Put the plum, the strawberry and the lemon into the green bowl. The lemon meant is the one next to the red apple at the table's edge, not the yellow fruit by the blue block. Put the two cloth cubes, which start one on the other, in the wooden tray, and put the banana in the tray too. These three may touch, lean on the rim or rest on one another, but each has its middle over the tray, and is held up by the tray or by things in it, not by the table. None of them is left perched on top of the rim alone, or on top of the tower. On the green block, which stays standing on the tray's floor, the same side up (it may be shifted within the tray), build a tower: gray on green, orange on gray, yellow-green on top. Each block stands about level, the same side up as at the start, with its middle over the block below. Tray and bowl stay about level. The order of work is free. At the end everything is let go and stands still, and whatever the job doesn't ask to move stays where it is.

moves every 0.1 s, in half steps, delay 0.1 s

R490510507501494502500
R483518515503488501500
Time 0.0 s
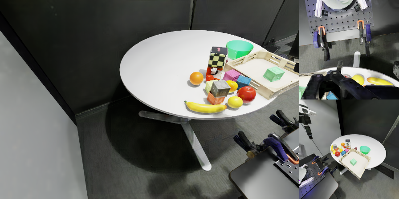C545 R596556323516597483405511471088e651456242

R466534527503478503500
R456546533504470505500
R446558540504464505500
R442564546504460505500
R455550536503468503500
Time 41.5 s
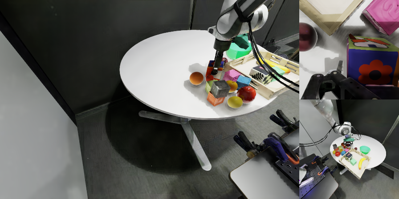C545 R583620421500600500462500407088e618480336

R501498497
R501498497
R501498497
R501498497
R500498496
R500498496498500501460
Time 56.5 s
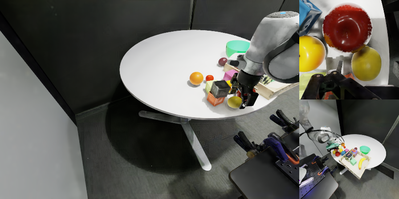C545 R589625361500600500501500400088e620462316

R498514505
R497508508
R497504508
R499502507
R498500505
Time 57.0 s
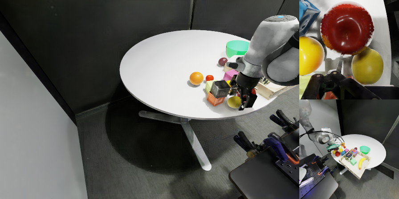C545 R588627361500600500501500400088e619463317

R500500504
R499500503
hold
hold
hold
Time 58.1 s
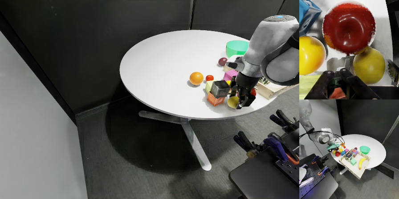C545 R588627362500600500501500400056e618463318

R500500500500500500460
R500500500500500500460
R500500500500500500460
R500500500500500500460
hold
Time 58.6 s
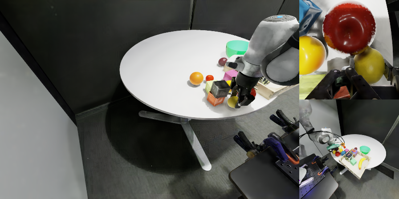C545 R588627362500600500501500400051e619463317

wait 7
R500484500
R500470500
R503442505
R506418508
R515392519499502498490
R525378530498504496490
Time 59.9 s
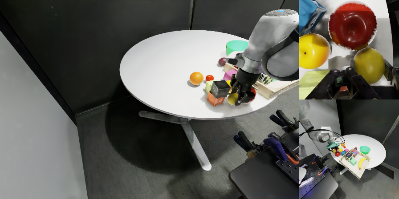C545 R588620364500600501500501400051e621460313

R539376550498504496490
R545382565498506496490
R548404570498506496490
R545426569497506497490
R542444569496506495490
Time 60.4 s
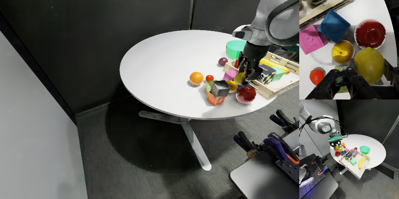C545 R595601378503600502495502400051e628454303

R531464549495502498490
R531472554495502498490
R535478561495502498490
R541480574494504496490
R535488561494502496490
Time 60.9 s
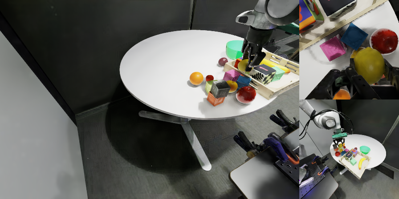C545 R601595389506600501489502401051e629454304

R535492567496502495490
R537496571496502495490
R541496580496504495490
R532498565494504496490
R534500568494504496490
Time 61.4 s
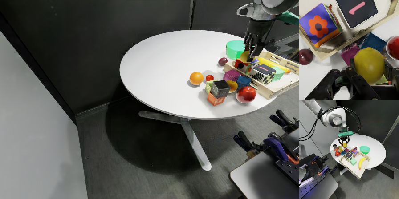C545 R608593402509600501485502401051e630457311

R533502573494504496490
R538504582494504496490
R533504566495504498490
R534508570495504498490
R536510574494504496490
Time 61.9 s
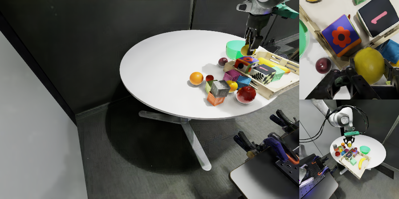C545 R615593415511599500480502402051e630462319

R538510582494504496490
R529508568495502498490
R530512570495504498490
R533516573494504496490
R538518584494504496490
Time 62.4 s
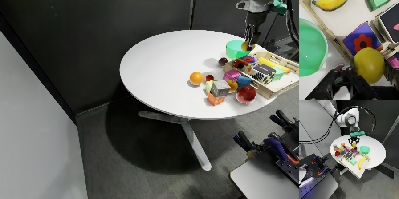C545 R621595428514599499475502403051e630469328

R529516568495504498490
R531520572495504498490
R532522575495504498490
R537524584495506498490
R529520568495504498490
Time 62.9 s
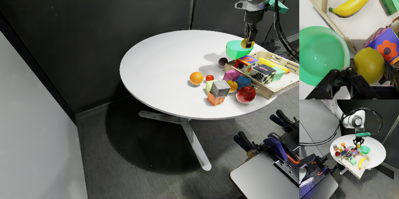C545 R628597441517598497471502404051e630478337

R530528570493504499490
R532532574493504499490
R534536583493506499490
R527532569496504500490
R527542569496504502490
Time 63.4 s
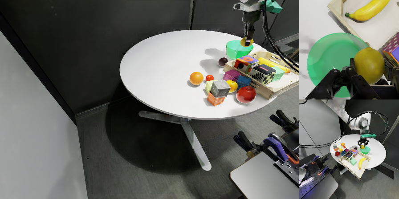C545 R634602454520598495467502406051e630491346

R526550567496504502490
R520540553495504503490
R513552538495502504490
R505558524496500506490
R502556514496500506490
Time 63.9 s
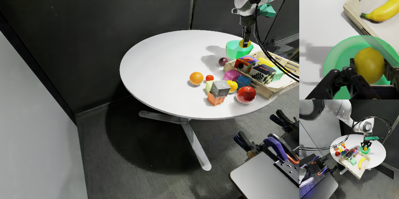C545 R638611462522597494464502407051e631506352

R500550509496500506490
R501542506496500506490
R500534504498500505490
R501528502499500507490
R501518502499500507490
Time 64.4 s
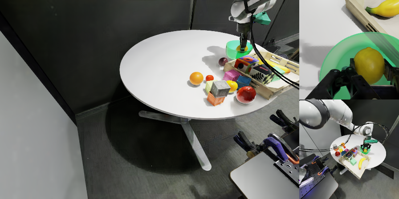C545 R638619462522597493465501407051e631513354

R502514504499500507490
R500516504499500507490
R500516504499500507490
R499516503499500507490
R501516502499500507490
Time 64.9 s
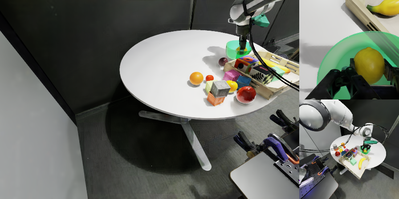C545 R638621463522597493465501406051e631515354

R501514502499500507490
R501512502499500507490
R501510502501500506490
R501506502501500506490
R502504504501500506490
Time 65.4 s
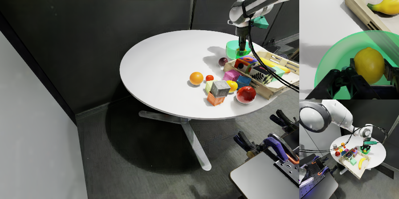C545 R638623463522597493465501406051e631517355

R501504502499500507490
R501504502499500507490
R499504503499500507490
R496504502499500507490
R494502501499498507490
R493502499
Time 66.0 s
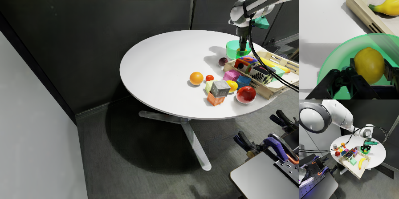C545 R639623463521598493464500407051e632517355

R493500499
R496500500
hold
hold
hold
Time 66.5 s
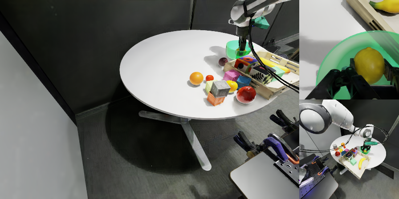C545 R638623463519598493465500406051e632518355

hold
R501500497499502498514
R501498497499502498514
R501498497499502498514
R501498497499502498509
R501484497
